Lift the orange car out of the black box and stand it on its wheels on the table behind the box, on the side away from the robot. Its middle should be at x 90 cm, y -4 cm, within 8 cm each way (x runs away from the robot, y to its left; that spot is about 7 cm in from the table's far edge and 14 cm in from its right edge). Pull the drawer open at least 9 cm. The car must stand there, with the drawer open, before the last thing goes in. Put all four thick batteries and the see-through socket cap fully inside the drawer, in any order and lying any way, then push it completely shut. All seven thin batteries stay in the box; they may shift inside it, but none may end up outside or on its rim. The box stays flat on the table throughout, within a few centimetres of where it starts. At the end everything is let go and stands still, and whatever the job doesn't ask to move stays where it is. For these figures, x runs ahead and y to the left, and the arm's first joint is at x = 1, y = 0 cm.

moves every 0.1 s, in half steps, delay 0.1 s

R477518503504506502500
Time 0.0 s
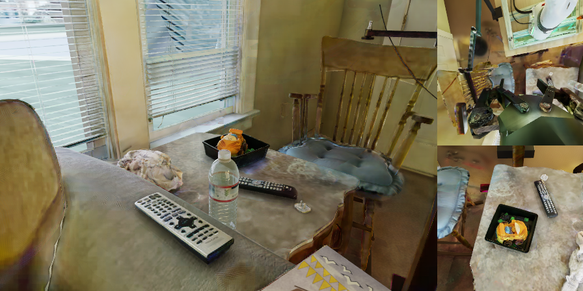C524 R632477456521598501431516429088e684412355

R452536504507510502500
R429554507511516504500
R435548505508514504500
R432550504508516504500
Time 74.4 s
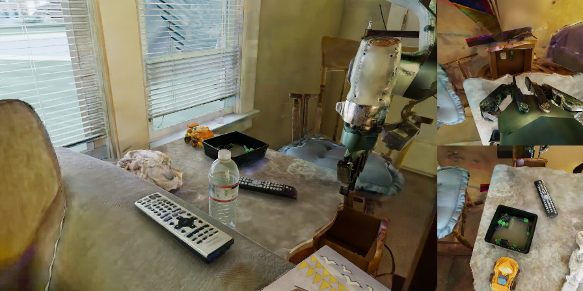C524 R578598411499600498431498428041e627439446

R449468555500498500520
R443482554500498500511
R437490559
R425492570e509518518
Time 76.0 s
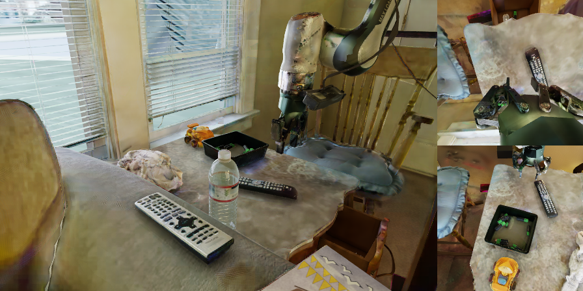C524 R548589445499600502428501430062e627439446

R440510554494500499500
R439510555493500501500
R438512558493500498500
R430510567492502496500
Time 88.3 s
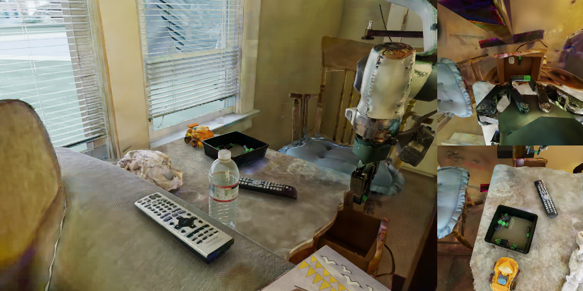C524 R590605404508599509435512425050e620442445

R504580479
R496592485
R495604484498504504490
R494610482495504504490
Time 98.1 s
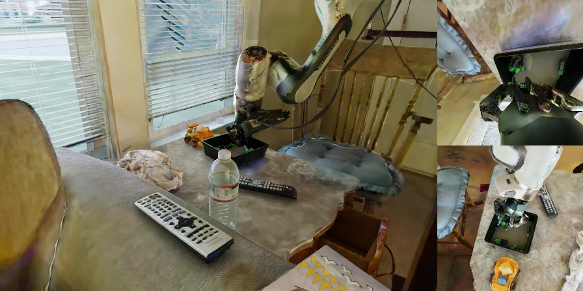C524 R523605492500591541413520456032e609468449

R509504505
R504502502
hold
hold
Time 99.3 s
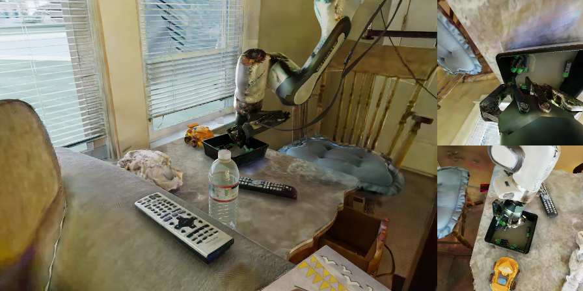C524 R524607494502591541413522455032e608469449

R501514507
R501514507
R499514508
R499514508
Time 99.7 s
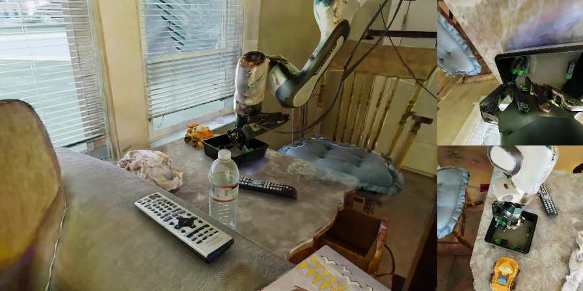C524 R524609494502591541413522455032e608471449

R499514508
R499514508
R498510507
R498508507
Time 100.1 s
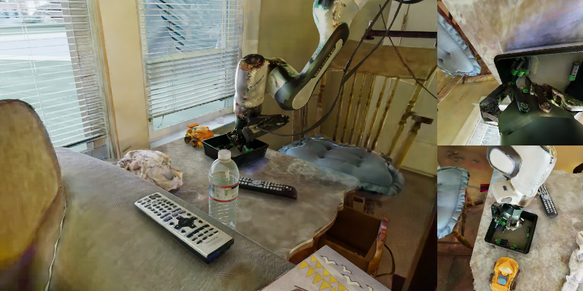C524 R524611495503591541413522456032e608473449

R496504505
R498502504
R500502503
hold
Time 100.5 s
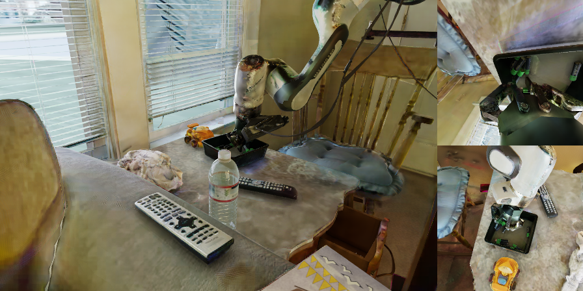C524 R524611495503591541413522456032e608473449

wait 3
R500504500498498501467
R500504500498498501467
R500504500498498501470
R499504498498498501481
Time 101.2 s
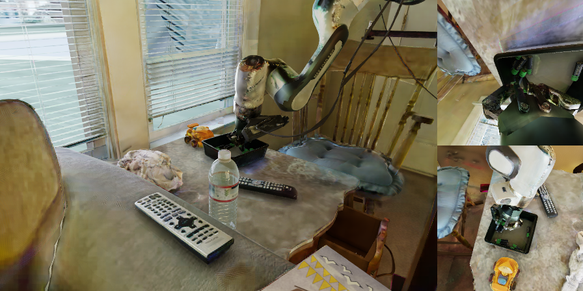C524 R524611496502591541413522455014e608473449

R499502498500500500486
R499502498500500500486
R496498495500500500486
R494494492
R485494491
R478494492
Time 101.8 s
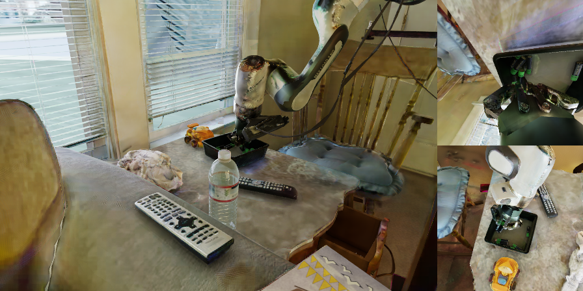C524 R524611496502591541414522455013e608474449

R473496491
R471496492
R476494496
R482494496
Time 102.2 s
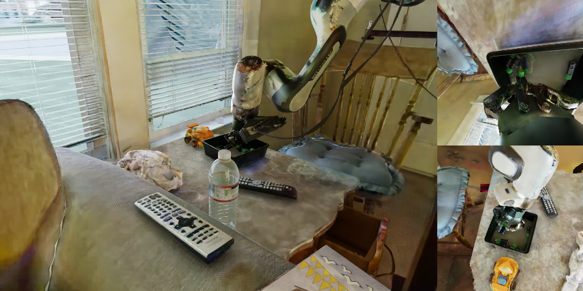C524 R521611495501591542414522454013e606474448

R489490496
R494488495
R496468485
R497448477
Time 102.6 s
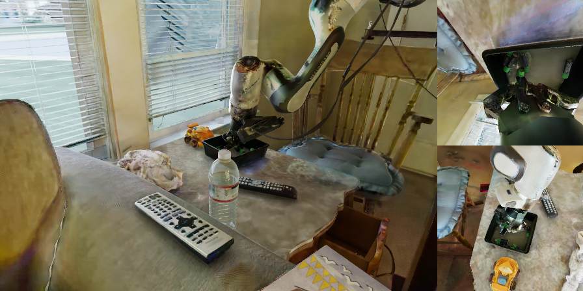C524 R519611494500591542414521454013e605474448

R496402472
R500358470
R510372477501504494490
R522402483499502493490
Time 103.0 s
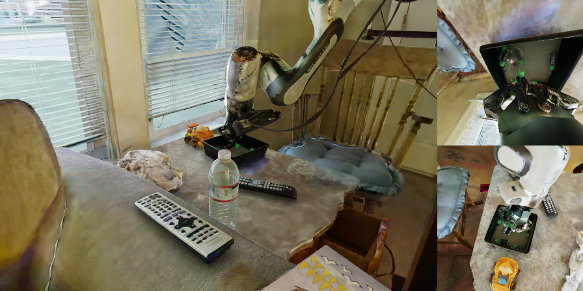C524 R514602492499591541413519454013e606470447

R535444486499502493490
R537472486497502492490
R535484486497504492490
R527482489498504494490
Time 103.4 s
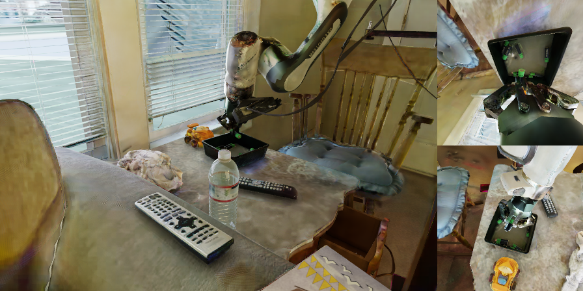C524 R516596491500591541414521454013e607463446

R518478491
R511478494
R505484496
R503492498
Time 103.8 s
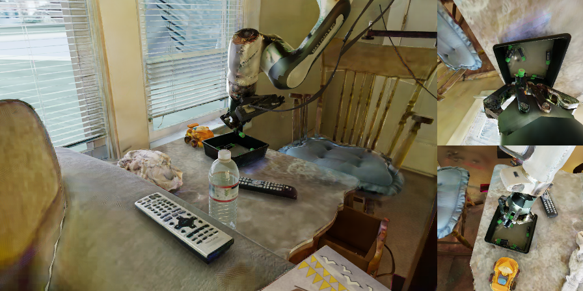C524 R518593490502591541413522455013e608461447

hold
R498506501
R497506502
R497506502
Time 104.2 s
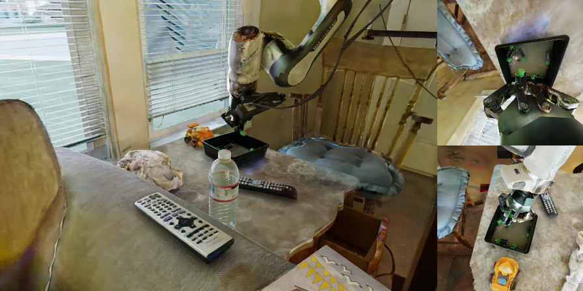C524 R519592489502591541414522455013e609460446

R497506502
R497506502
R497506502
R497506502
R496506501
R513506477497498500490
R530504454495494496490
R549502432492492496490
R543494441493494498490
R548484438494494499490
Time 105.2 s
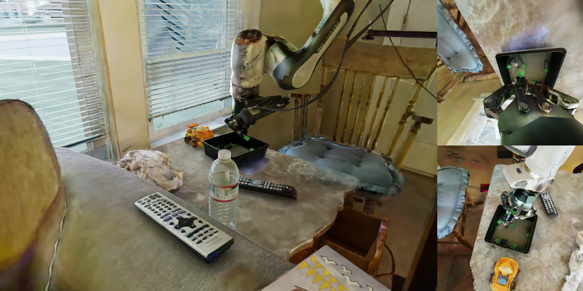C524 R523596483504593538415523452013e610458447

R553476434494492499490
R560474424494492499490
R549474439497494500490
R552474437497494500490
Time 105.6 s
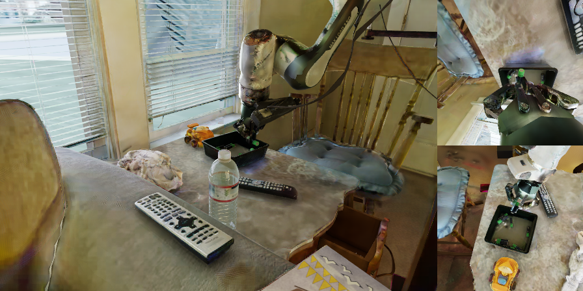C524 R529596473505594534418523448013e612454447

R554476433496492501490
R561478425494492499490
R549478442496494501490
R550476441497494500490
